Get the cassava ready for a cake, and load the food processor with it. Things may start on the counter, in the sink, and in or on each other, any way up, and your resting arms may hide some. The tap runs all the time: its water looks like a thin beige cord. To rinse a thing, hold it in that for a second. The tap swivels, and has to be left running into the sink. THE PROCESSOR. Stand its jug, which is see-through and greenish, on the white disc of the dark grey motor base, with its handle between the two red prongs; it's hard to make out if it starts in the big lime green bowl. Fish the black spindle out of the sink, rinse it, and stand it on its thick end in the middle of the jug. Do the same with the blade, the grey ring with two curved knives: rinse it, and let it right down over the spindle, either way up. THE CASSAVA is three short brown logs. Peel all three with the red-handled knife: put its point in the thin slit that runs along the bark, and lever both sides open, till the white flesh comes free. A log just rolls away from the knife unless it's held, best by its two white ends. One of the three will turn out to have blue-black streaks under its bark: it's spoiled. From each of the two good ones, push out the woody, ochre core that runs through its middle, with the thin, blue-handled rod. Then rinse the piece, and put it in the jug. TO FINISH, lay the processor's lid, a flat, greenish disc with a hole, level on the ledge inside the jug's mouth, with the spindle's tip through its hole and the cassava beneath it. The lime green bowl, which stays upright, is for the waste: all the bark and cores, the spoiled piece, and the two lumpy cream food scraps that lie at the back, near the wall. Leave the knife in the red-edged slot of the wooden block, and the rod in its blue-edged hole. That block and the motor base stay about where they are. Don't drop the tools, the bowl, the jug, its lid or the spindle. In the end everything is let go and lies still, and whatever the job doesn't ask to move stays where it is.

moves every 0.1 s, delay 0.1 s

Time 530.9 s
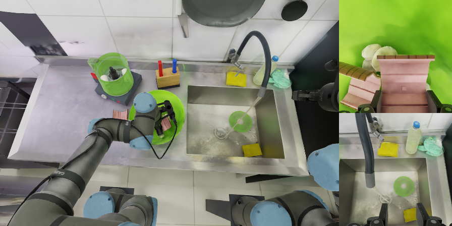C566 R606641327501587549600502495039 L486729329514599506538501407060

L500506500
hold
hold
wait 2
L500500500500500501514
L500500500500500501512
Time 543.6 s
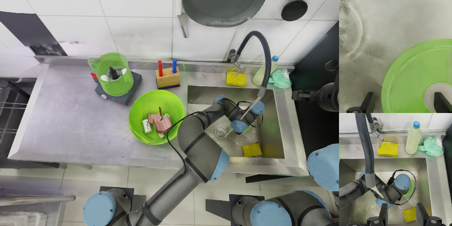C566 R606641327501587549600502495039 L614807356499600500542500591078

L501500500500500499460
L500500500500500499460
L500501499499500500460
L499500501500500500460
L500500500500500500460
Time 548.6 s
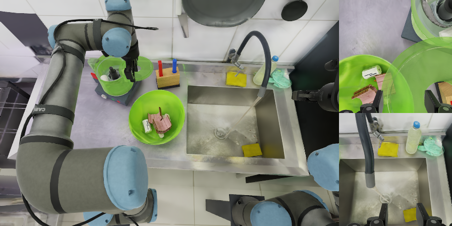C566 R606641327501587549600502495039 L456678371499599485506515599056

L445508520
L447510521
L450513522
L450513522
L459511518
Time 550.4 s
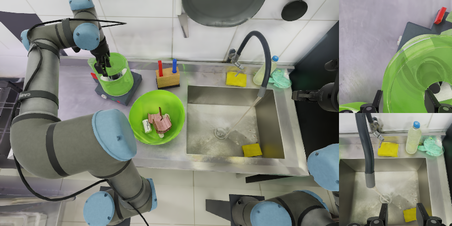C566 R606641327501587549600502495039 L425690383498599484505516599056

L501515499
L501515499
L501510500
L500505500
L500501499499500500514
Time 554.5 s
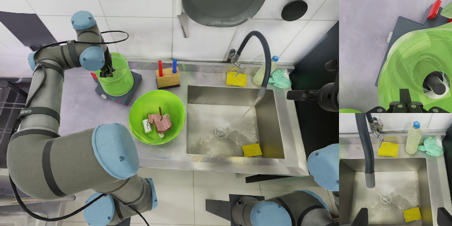C566 R606641327501587549600502495087 L427696383499600500505500600000

L500504501
L500504500
L500503499
L500503499
L500503499
L501503499
L500503499
L500502498
L500502498
L500502498
L501502499
L501502499
L500502498
L500502500
L499502501
L498502502
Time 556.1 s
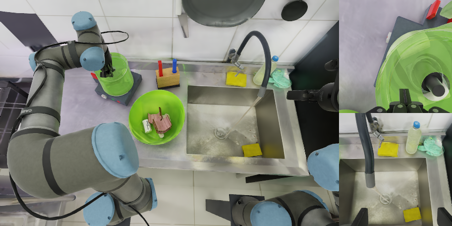C566 R606641327501587549600502495087 L427697383499600500505500600000

L498502502
L499502501
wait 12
L500502499
L499503499
L499503500
L499504500
L500504500
L500505499
L500505499
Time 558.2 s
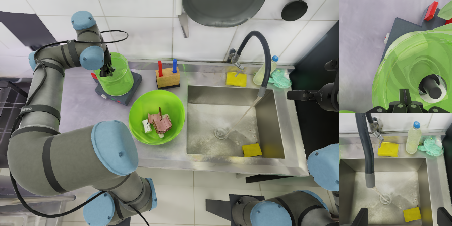C566 R606641327501587549600502495087 L426697384499600500505500600000

L500504499
hold
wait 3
L502496501
L504491503
L513492508
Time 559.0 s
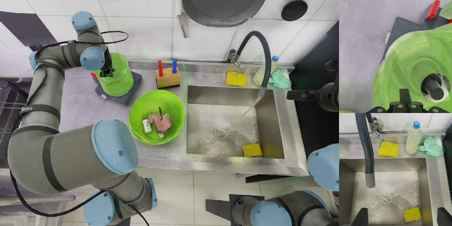C566 R606641327501587549600502495087 L427697384500600500505500600000

L521495513
L527499516
L527499517
L518502511
L508505506
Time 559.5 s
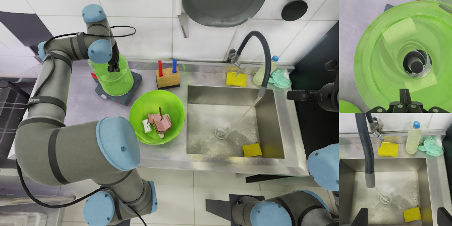C566 R606641327501587549600502495087 L436696390499600500505500600000

L501506501
L500506500
L500505499
L500504500
L499503500
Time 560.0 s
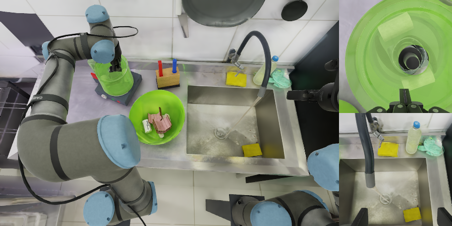C566 R606641327501587549600502495087 L437697391499600500505500600000

L499504500
L499503500
L500502500
hold
hold
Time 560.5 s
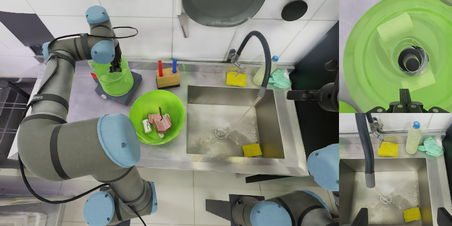C566 R606641327501587549600502495087 L436698392499600500505500600000

hold
L500493499
L500485499
L500469499
L499458499
L496450490498500500540
L492448482496500500540
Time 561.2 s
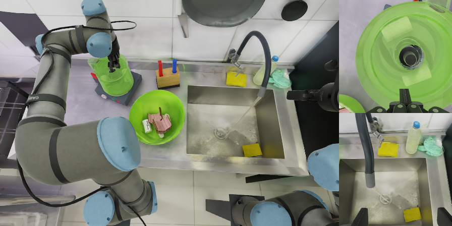C566 R606641327501587549600502495087 L436688391500600499505501600000

L489446474494500501540
L487445472494500501540
L489454475495500501540
L491464481496500500540
L496482490498500500539
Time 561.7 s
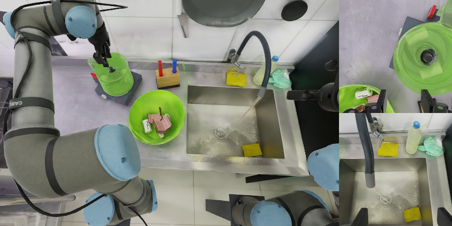C566 R606641327501587549600502495087 L432666380499599490505510599054

L498491496500500500528
L500498499501500501515
L500498500
hold
hold
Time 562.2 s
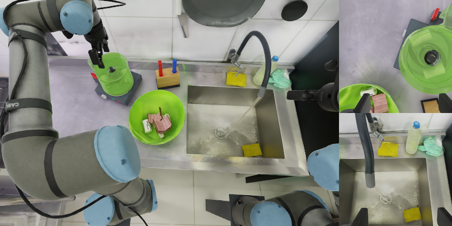C566 R606641327501587549600502495087 L431663378499599489504511599087

hold
hold
hold
hold
hold
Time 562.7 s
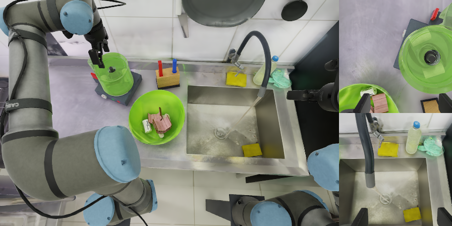C566 R606641327501587549600502495087 L431663378499599489505511599087

hold
hold
hold
hold
hold
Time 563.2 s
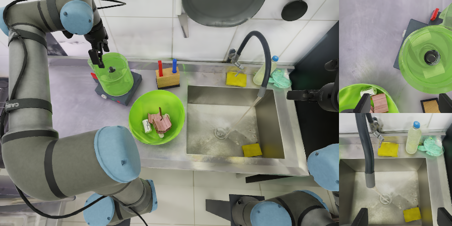C566 R606641327501587549600502495087 L431663378499599489504511599087

hold
hold
hold
hold
hold
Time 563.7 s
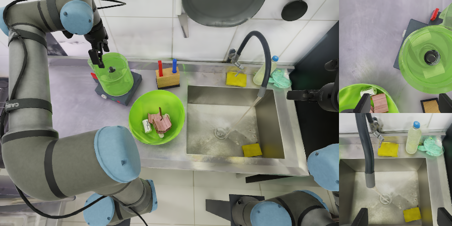C566 R606641327501587549600502495087 L431663378499599489504511599087

done
